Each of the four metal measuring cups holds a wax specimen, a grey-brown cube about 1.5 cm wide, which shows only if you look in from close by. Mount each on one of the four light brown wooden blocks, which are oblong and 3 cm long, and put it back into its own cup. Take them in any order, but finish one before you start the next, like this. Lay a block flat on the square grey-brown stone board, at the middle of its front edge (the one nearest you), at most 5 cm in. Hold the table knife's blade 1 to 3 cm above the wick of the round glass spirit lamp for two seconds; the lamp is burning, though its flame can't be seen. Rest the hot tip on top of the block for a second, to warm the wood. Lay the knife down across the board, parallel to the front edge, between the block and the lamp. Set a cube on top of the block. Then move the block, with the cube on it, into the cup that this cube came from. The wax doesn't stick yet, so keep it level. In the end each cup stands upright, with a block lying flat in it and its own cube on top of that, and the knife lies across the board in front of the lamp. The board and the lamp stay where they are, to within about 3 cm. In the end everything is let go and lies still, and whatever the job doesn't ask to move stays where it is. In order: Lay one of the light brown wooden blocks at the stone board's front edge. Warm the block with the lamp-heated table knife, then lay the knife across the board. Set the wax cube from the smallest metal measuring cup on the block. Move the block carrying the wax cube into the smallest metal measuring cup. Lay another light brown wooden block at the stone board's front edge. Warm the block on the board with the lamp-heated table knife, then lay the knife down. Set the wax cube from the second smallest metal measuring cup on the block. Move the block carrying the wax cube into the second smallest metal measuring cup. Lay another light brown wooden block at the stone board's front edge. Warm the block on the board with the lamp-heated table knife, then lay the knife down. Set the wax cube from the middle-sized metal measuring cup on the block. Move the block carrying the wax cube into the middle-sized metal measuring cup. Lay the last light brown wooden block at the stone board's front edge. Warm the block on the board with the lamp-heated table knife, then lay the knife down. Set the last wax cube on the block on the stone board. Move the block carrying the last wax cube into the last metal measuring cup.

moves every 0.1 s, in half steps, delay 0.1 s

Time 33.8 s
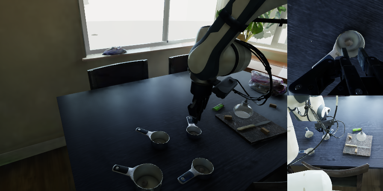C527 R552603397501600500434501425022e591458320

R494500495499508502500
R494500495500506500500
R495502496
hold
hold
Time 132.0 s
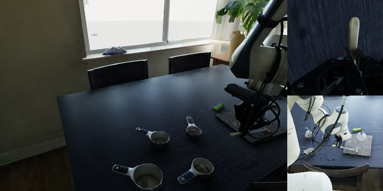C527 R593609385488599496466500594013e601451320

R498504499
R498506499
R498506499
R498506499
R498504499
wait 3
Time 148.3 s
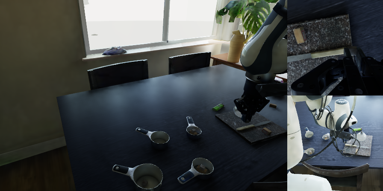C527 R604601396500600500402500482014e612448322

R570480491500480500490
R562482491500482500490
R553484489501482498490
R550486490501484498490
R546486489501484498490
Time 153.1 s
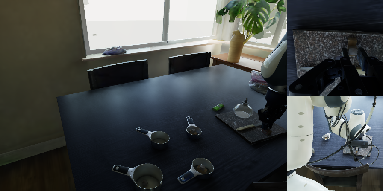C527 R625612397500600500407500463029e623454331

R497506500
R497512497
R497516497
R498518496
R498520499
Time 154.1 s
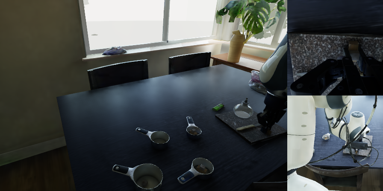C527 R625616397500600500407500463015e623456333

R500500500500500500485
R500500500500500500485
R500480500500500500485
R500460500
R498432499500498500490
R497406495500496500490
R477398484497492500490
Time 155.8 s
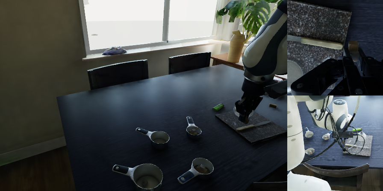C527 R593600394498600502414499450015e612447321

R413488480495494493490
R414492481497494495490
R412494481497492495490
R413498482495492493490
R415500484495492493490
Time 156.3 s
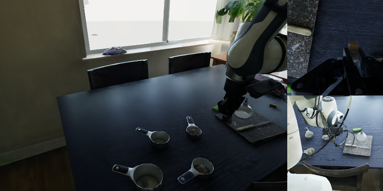C527 R577599392497600502416498445015e607447319

R413500485496492492490
R413502485496492492490
R412502487496492492490
R414502488496494492490
R414500488498494493490
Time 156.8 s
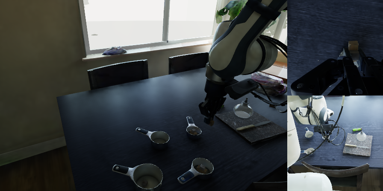C527 R557599389497600501421498439015e599450318

R415500489499494492490
R415502489499492492490
R414502488498492490490
R412502490498492490490
R414502491498492490490
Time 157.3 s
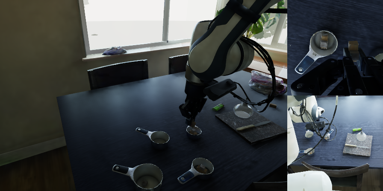C527 R539599386496600500425497434015e593454317

R413502492499494492490
R419504495499494492490
R443504497500496490490
R453508497500496490490
R462510499500496490490
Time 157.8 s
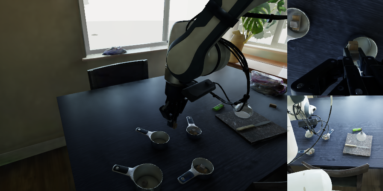C527 R524599384496600500428497430015e587459317

R464510499500498490490
R467510499500498490490
R480506499500500490490
R487510500500500490490
R493512499500500490490
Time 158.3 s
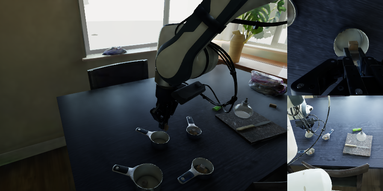C527 R517601384496600500430497429015e584463317

R494514501500500490490
R496514499500500490490
R494514498500500490490
R494514498500500490490
R497508497500500490490
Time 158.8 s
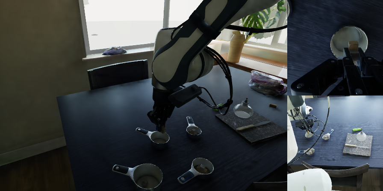C527 R515604384496600499431497428015e583466318

R501504498500500490490
R506500499500500490490
R508496499502502491490
R508496499502502491490
R508496499502502491490
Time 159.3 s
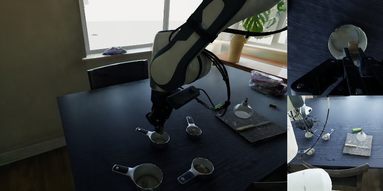C527 R514605384496600499431497428015e582467318

R507496498502502491490
R506496499501500493490
R504498501
R503498503
R503500503
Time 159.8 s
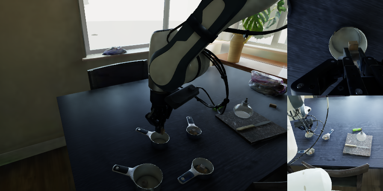C527 R514604383500600500431500428015e581467318

hold
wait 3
R499520502
R497538503
R497552503
R497556503
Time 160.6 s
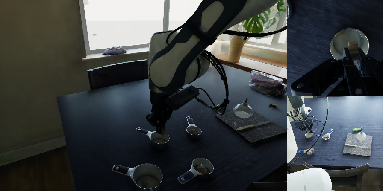C527 R515607383502600499431500428015e581469318

R495550503
R492534506
R490518509503500505490
R488506511503500505490
R487502510505500507490
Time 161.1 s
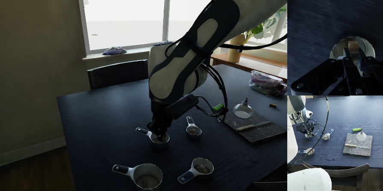C527 R516614382503600498431501428015e579473319

R490500509503500505490
R492502506503500505490
R493502505
R496510502
R498516499
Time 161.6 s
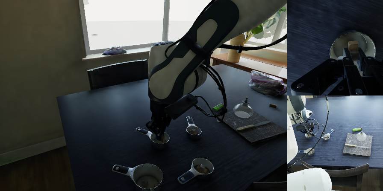C527 R515614384501600500431501428015e579474320

R500520497
R500520497
R498514499
R497512500
R496510502
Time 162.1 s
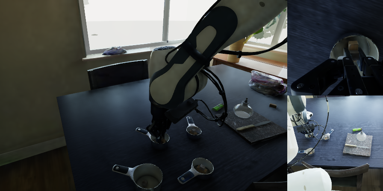C527 R515617383501600500431501428015e578475320

R496510502
R496510502
R496508502499500502514
R496504502499500502510
R497502500499500502510
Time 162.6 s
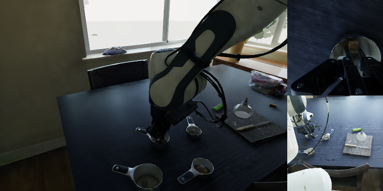C527 R515619383501600500431501428023e578476320

hold
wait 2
R501480496
R504460493
R506432492
R509406489
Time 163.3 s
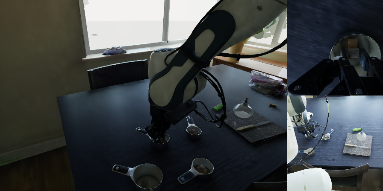C527 R514616384500600501431501428025e579475320

R523394491
R540390489
R571414489494502495507
R597438490494502495507
R617464488494500495513
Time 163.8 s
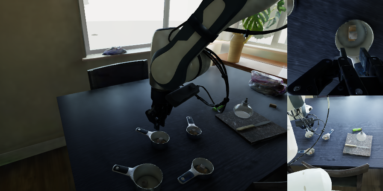C527 R517602388498600502430500429033e583466319

R624478489495500496508
R621484492497500497506
R616484492
R613482492
R611480491
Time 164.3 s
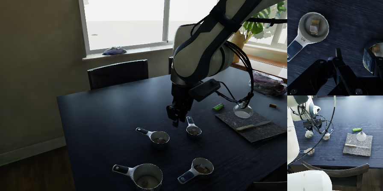C527 R535601390500600501429501430040e590459320

R610480490497500500500
R609480491
R609480491
R607480493499500502500
R606480492
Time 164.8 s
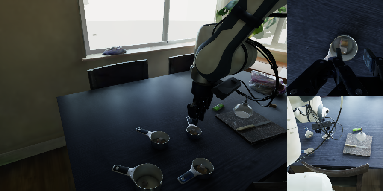C527 R554601393501600500428501431040e598455321

R606482492499502502500
R603482492
R603482492
R602482493
R602482493500502503500
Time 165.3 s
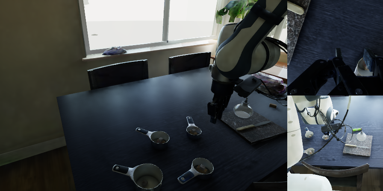C527 R574601396502600500427501432040e606451323

R600482492
R600482492
R600482492
R599482494499502502500
R599482494
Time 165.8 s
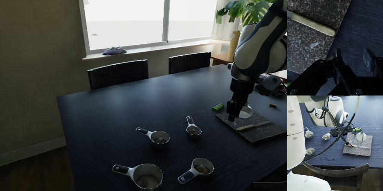C527 R593601398501600500426501433040e613449324

R596482494
R595484495500502503500
R596484497
R595484501
R594484505
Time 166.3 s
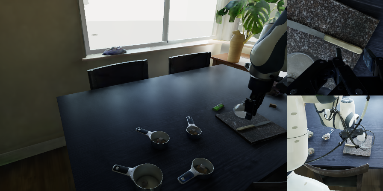C527 R609601401502600500425501434040e620449326

R591484513500502503500
R587484520
R582486529
R579488537
R576494543497502503500
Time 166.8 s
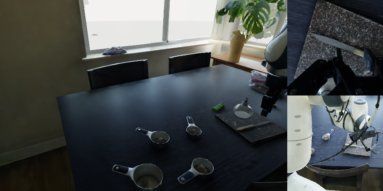C527 R629599407501600502424502435040e628449328

R573498547495502503500
R569502555495502503500
R565504559495502503500
R561504564495502503500
R557506569493500502500
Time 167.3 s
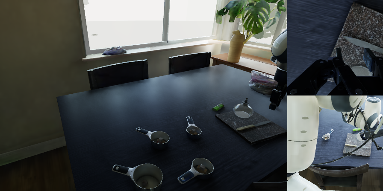C527 R643598418501600502423503437040e634453332

R556506573493500502500
R554506576495500503500
R555506577495502503500
R555506577495502503500
R555506577495500503500
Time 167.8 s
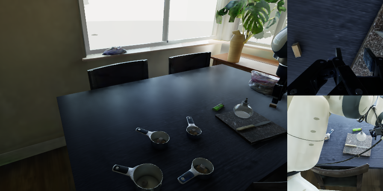C527 R654598431502600502422502438040e638462337

R554506579495500503500
R553508580
R554512582
R550528578496500505500
R548544574
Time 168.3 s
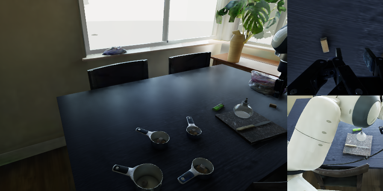C527 R665599445502600501421502439040e643474343

R535564558496502505500
R523572545
R510568532
R502558523
R497544516
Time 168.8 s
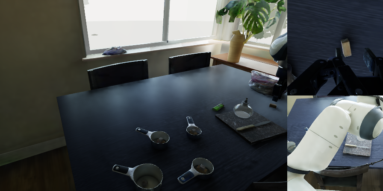C527 R671611452502600500420502440040e646489348

R494534511
R495524506
R495514503
R494504501
R493498499
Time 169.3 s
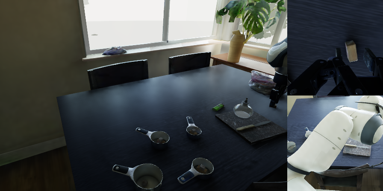C527 R671616454502600501420502439040e647496349

R494494498
R493494496
R494502495
R495510496
R498512499
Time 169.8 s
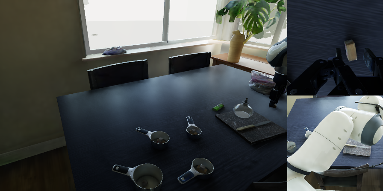C527 R670616454501600500420500440040e647497349

R498516499
R498516499
R497512500
R499510502
R499506502
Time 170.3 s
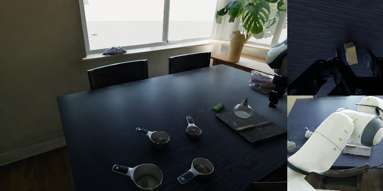C527 R670619454501600499420500440040e647499349

hold
hold
hold
hold
hold
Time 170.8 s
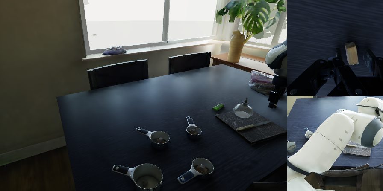C527 R670619454500600500420500440040e647500349

R498498499500500500460
R498498499500500500460
R498498499500500500463
R498498499500500500472
R498498499500500500482
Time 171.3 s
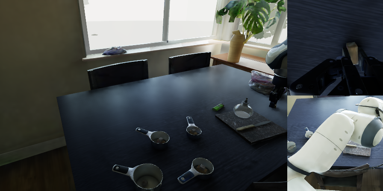C527 R670619454500600500420500440014e647500349

R498498499500500500486
R498480499500500500486
R498460499500502500486
R493434489500504500490
R487414479500506500490
R470420452497510500490
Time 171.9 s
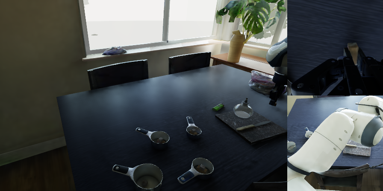C527 R670615455500600501420500440014e647497349

R455434429496512499490
R442458410497514497490
R437476401500514497490
R438486396500516497490
R440488393501516496490
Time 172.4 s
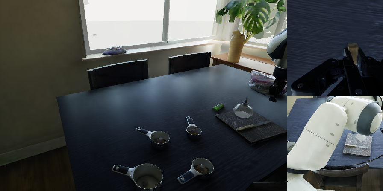C527 R660608445498600499417498444014e642480346

R445484394501516496490
R446482396501516496490
R447480398501516496490
R447478398504514495490
R447480401504514495490
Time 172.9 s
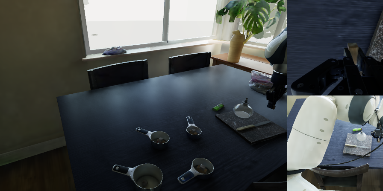C527 R649608430498600498414497450014e637468341

R447480401504514495490
R447480401504516495490
R446480403504516495490
R446478406504516495490
R446478406504514495490
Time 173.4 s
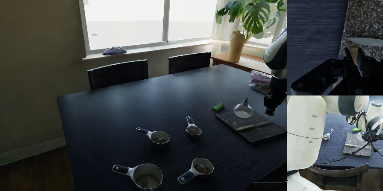C527 R638608416498600498410497456014e631459336

R447480407504514495490
R449480408505514497490
R467480431505512497490
R472492440505512497490
R477500450505510497490
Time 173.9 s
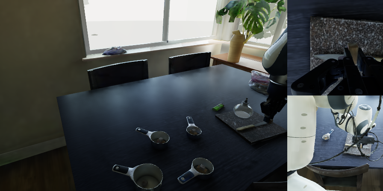C527 R629608403499600497408498461014e626454332

R477508452505510497490
R482506462505508497490
R488510474505508497490
R493512484504508498490
R495514491506506499490
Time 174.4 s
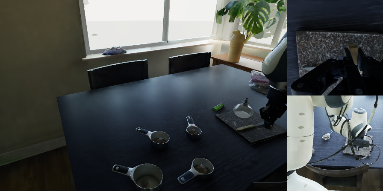C527 R626611397499600497407498464014e624453331

R495518493506506499490
R492522494506506499490
R494518495504504498490
R495510496504504498490
R496504499506504499490
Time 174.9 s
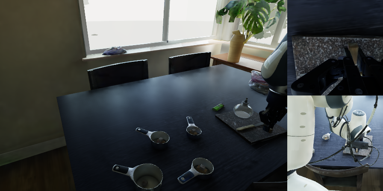C527 R626614395499600497407498465014e624455332

R495500503507504498490
R493500502506504499490
R494506501506504499490
R494510498
R498512496
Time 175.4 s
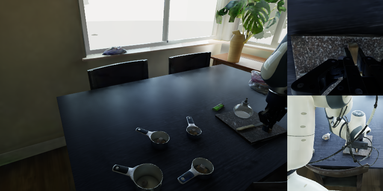C527 R625614396500600499406499466014e624455332

R500512497
R500508497501502498518
R500504500501502498518
R500502500501502498518
R499500502503500500510
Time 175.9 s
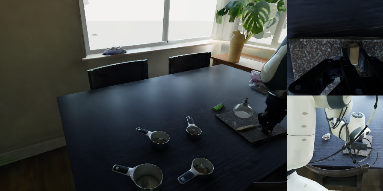C527 R625616395500600499406499466031e623456333

hold
hold
hold
hold
hold
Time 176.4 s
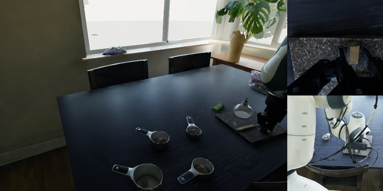C527 R625616396500600500406500466032e623456333

hold
R501482496
R501464493
R498456493500514500500
R498452493498526499500
R497454497497538500500
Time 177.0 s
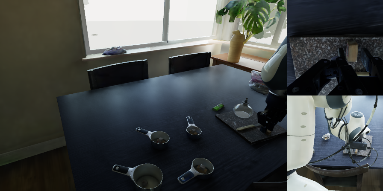C527 R625614396500600501405500469032e623455332

R494460501497546500500
R492464501494550501500
R487468500494552501500
R486472501494552501500
R483476504494554501500
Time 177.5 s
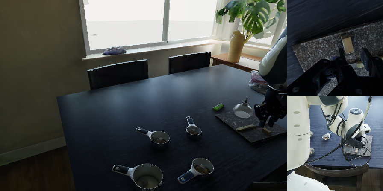C527 R623609397501600502400501498032e620452329

R482480506495554503500
R481482507495554503500
R481486510495554503500
R481488510493554502500
R480490512493554502500
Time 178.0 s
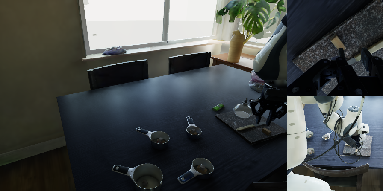C527 R620607399500600502407500536032e614452327

R480494512494552501500
R480498515494552501500
R480500515494552501500
R482502516494554501500
R482502516494554501500
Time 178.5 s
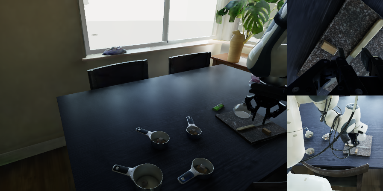C527 R616606400500600502422499562032e610452326

R482504516496554502500
R480506515496554502500
R481510513493552502500
R481512513493552502500
R483518514493548502500
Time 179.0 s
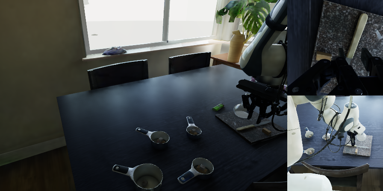C527 R613607403500600502450498587032e605455326

R486526514494542501500
R490532509494528501500
R494534508494516501500
R496532507496506502500
R496526507
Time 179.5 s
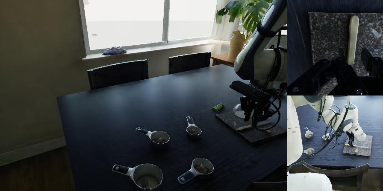C527 R612612403501600501467499594032e602459328

R494524508
R492516509
R492512509
R492506509
R492504509
